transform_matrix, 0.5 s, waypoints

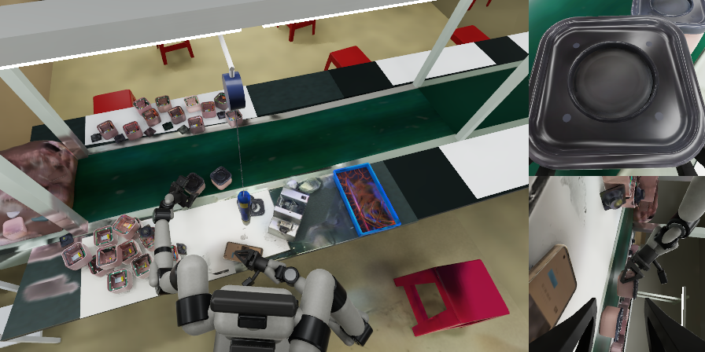R 254 99 92, 33 93 -18, 0 19 98, 39. L 553 374 52, 70 -40 -59, -51 -86 -3, 83. Camera -82 -20 1304, 51 3 -86, 8 -100 2
right matrix: -0.943 0.003 0.333 0.254 0.327 0.193 0.925 0.099 -0.061 0.981 -0.183 0.092; gripper: 0.039
left matrix: 0.498 -0.509 0.703 0.553 -0.320 -0.860 -0.397 0.374 0.806 -0.027 -0.591 0.052; gripper: 0.083

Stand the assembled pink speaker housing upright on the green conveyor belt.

right matrix: -0.943 0.004 0.333 0.254 0.327 0.193 0.925 0.098 -0.061 0.981 -0.183 0.092; gripper: 0.040
left matrix: 0.558 -0.292 0.777 0.582 -0.190 -0.956 -0.224 0.391 0.808 -0.023 -0.589 0.053; gripper: 0.073
